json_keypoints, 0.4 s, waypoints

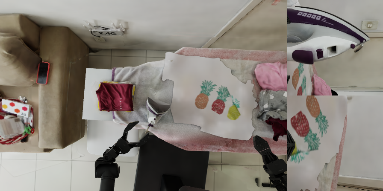R 314 -275 153, 78 45 -43, 50 -87 -1, 0. L 270 300 99, 78 -63 3, -63 -78 -1, 76. Camera 401 325 1089, 4 0 -100, 16 -99 0
{"right": {"points": [219.9, -329.2, 204.2, 308.9, -266.3, 153.0, 318.8, -283.7, 152.8]}, "left": {"points": [176.9, 375.2, 95.0, 239.9, 262.4, 98.5, 300.3, 337.1, 99.3]}}

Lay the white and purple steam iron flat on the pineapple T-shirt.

{"right": {"points": [219.9, -329.3, 204.1, 308.9, -266.4, 152.9, 318.8, -283.7, 152.7]}, "left": {"points": [188.7, 363.0, 90.1, 252.6, 251.0, 98.4, 312.3, 326.1, 98.7]}}
